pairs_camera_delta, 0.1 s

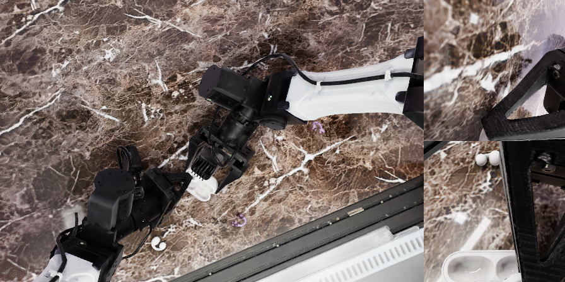R -14 67 737, -52 78 35, -80 -59 13, 68. L -50 71 723, 64 -36 68, 37 -63 -68, 5. Camera 753, 0 -19 -98

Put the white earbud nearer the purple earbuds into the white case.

R: grip=-4 | L: position x=-1 y=+0 z=+1 rotation rx=-0.2 ry=-0.5 rz=+0.1 grip=+15
